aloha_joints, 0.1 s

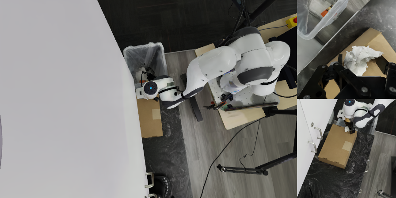R joints -25 30 14 -114 -11 144 -37, 594 -124 295, 0 0 -100, -53 85 0, 73. Camera 647 -19 1367, -3 -8 -100, -94 35 0
[-0.441, 0.531, 0.241, -1.995, -0.190, 2.514, -0.639, 0.83]

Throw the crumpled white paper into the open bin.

[-0.442, 0.525, 0.242, -1.999, -0.189, 2.512, -0.640, 0.41]
